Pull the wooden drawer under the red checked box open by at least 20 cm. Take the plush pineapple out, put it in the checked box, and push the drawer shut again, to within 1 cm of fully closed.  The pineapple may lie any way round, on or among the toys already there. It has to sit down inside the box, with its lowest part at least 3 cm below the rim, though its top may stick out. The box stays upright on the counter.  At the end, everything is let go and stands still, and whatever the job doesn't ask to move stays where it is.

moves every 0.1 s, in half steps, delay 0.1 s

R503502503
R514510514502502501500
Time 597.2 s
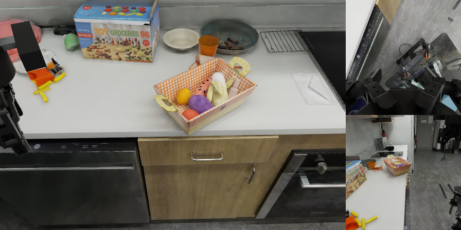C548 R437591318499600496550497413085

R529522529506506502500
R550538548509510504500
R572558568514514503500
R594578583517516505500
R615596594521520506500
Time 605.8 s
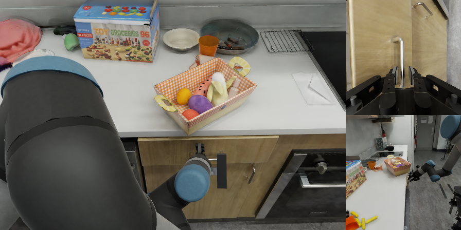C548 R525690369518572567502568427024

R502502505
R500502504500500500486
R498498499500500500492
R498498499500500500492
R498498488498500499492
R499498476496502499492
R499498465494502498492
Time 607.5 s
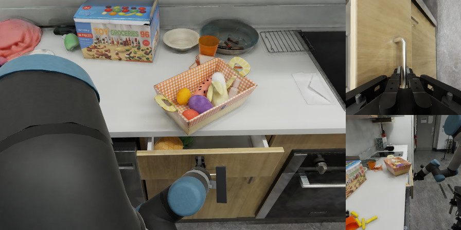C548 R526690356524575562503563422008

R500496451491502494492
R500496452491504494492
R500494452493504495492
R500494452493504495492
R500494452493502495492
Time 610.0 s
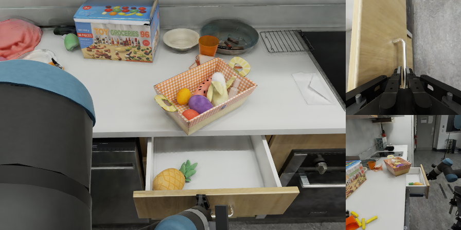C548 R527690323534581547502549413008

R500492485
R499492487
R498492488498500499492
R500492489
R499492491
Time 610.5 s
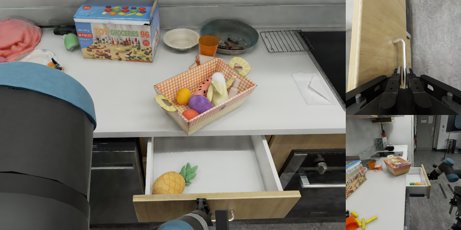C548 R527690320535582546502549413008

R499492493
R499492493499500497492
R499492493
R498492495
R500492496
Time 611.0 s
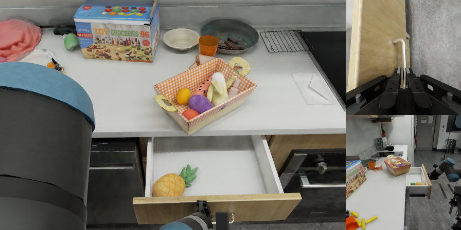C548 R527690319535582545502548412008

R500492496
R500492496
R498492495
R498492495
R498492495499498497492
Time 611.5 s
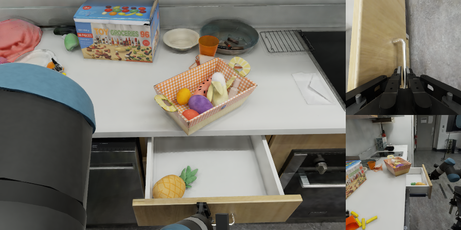C548 R527690317535582545502547412008

R500492496
R499492497
R499492497
R498492499
R499492502
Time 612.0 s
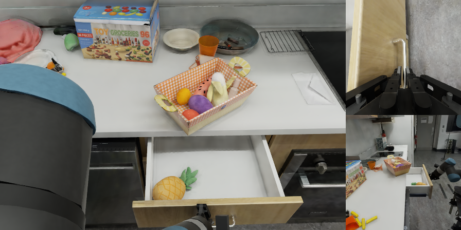C548 R527690316535582545503547412008

R499492502
R499492504
R499492504
R499492504
R499492504
R499492504
R499492504
R499492504
R499492504
R499492504
R499492502501500498514
R499492502501500498508
R495482496501500498508
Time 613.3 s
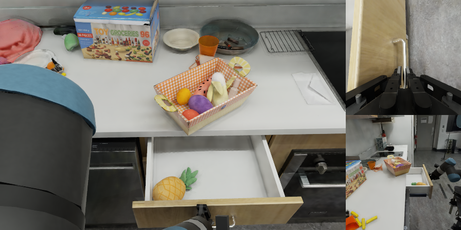C548 R527690316535582545503547412008

R490472492501500498508
R486464488
R482458486
R478458485
R477458487500496500500
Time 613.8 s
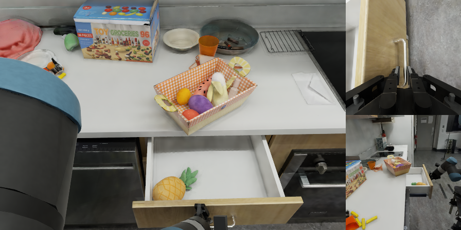C548 R526687315536582545503547412016

R475458488499494502500
R472458489497492503500
R471460491497492503500
R468460494497490503500
R467462496497490503500
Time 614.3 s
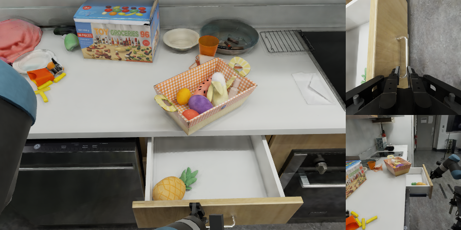C548 R522681313534583545505546411016

R467462497497490503500
R466462499497488503500
R467462502497488503500
R467460506497488503538
R468460509497488503538
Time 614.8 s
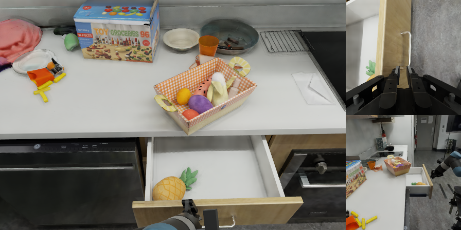C548 R517676312530584545508545411016

R471460514497488503538
R471462519499488504538
R473462524499490504528
R474462526499490504515
R477462530497490503500
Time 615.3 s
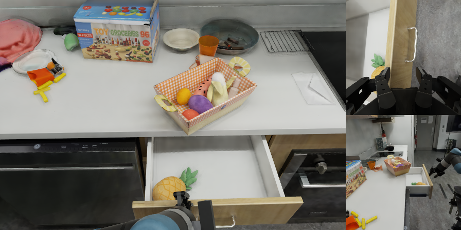C548 R512670314525585546513544411053

R479462530497488501500
R480464533497488501500
R482464534497488501500
R484464535497490501500
R484464535497490503500
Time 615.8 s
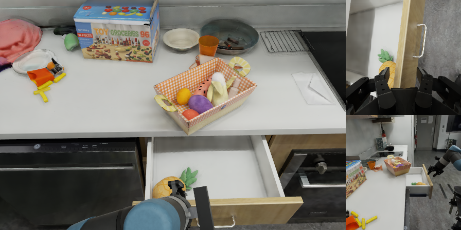C548 R509665319521586546517543411054

R484464535497490503500
R484464535497490503500
R482462534497488503500
R482462534497488501500
R482462534497488501500
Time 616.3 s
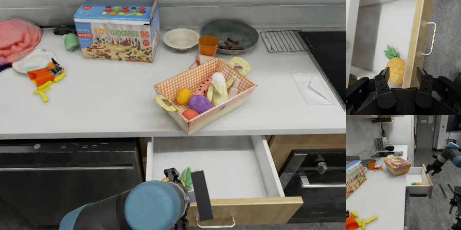C548 R506661324517587546520542412054

R482462534497490501500
R482464534497490501500
R484464535497490503500
R484464535497490503500
R484464535497490503500
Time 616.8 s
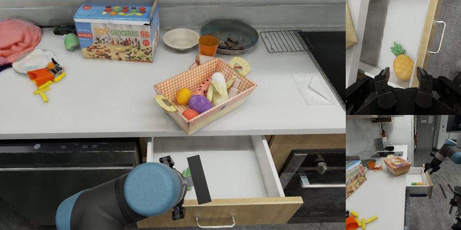C548 R503656328513588545524542412054

R487470527497492501500
R491478518498494499500
R496484511
R498490506
R500492504
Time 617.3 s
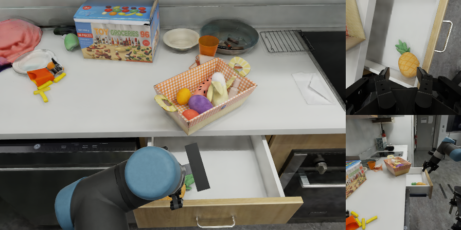C548 R501653332510589545527541413054

R501494503
R501494503
R501496503
hold
hold
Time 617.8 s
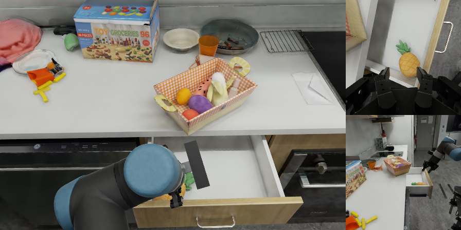C548 R501652332511589545528541413054

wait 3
R508510507497494503500
R526536527491478507500
R545576555485456516500
R560620580478434523500
R562656598477418530500
R553672599479416530500
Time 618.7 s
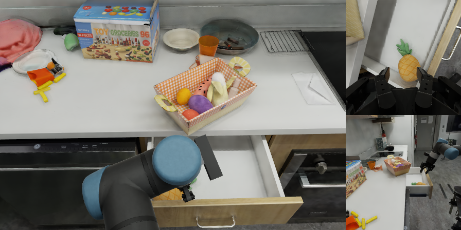C548 R505657336503591542536538415054

R537652584483428527500
R522612558490450520500
R510572534493470512500
R503540519497484507500
R499522508499492504500
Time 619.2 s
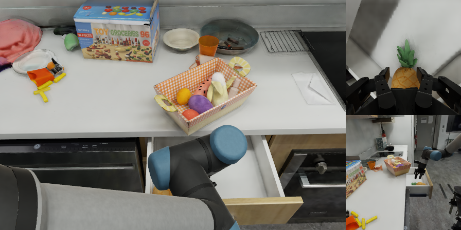C548 R512678349477593529560537429054

R499512504
R497508501
R498506499
hold
hold
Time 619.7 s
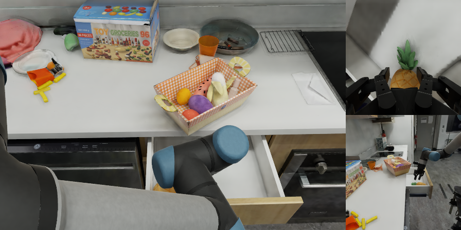C548 R512680350475593528562538431054

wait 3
R499508502
R500518506
R499528508
R496534511
R496530509
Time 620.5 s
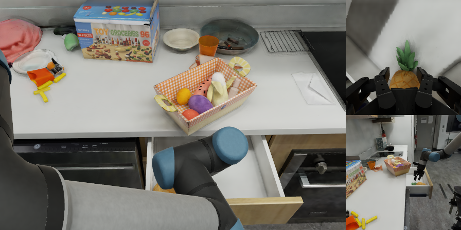C548 R512682350475593528562538431054

R494530509
R494530509
R494528509
R494528509
R493526508
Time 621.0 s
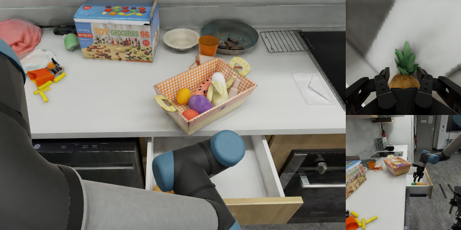C548 R512686352475593528562537431054

R493524508
R493522508
R493520508
R493518506
R493518506
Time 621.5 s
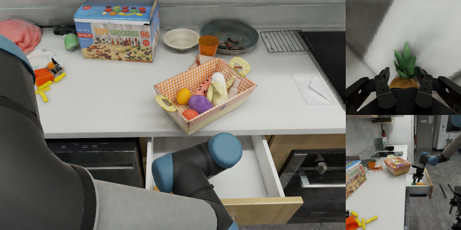C548 R511689353475593528562537431054

R493516506
R493516506
R494514504
R494512504
R494510504
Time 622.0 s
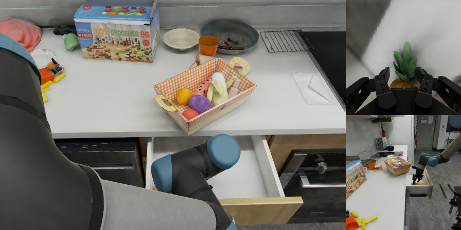C548 R511692353475593528562537431054

R494510504
R494510504
R494510504
R494510504
R494510504
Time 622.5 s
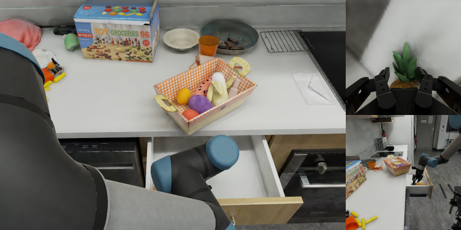C548 R510693354475593528562537431054

R495508502
R495508502
R495508502
R494510504
R494508504
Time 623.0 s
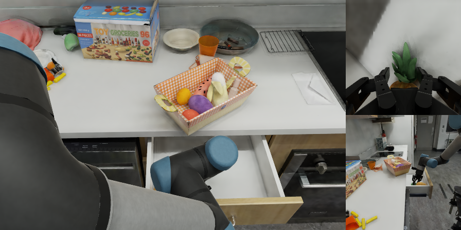C548 R510694354475593528562537431054

R495506502
R495504502
R497504501
R497502501
hold
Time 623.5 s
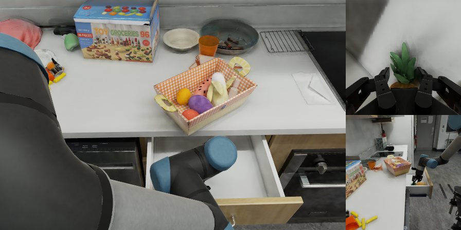C548 R510695354475593528562537431054

hold
hold
R500502500500498500460
R500502500500498500460
R500502500500498500460
